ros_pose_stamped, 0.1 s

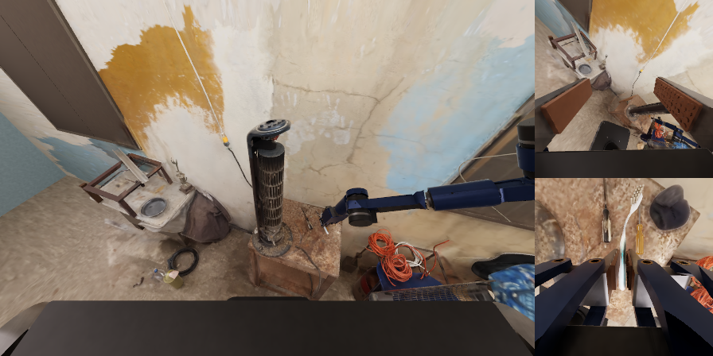R 473 -266 100, 25 4 -97, 18 -98 1, 8. L 287 489 792, 74 -7 -67, 33 -83 45, 75. Base. Camera 21 2 858, 71 0 -71, 0 -100 0
right_pose: {position: {x: 0.4729, y: -0.2660, z: 0.0999}, orientation: {x: -0.988, y: -0.090, z: -0.129, w: 0.008}}
right_gripper: {position: 0.0079}
left_pose: {position: {x: 0.2873, y: 0.4886, z: 0.7916}, orientation: {x: 0.879, y: 0.250, z: 0.379, w: 0.147}}
left_gripper: {position: 0.0751}
base: {forward: 0.0000, left: 0.0000, turn_left: 0.000}

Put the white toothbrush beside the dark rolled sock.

right_pose: {position: {x: 0.4845, y: -0.2639, z: 0.0962}, orientation: {x: -0.987, y: -0.098, z: -0.129, w: 0.011}}
right_gripper: {position: 0.0000}
left_pose: {position: {x: 0.2873, y: 0.4886, z: 0.7916}, orientation: {x: 0.879, y: 0.250, z: 0.380, w: 0.146}}
